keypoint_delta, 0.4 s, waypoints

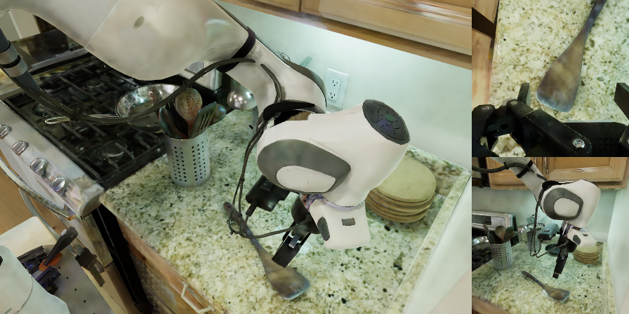R 101 557 371, -22 96 15, 54 0 84, 88. Camera 706, 0 67 75, 100 0 0

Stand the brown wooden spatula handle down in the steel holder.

R516598456478495568544495501
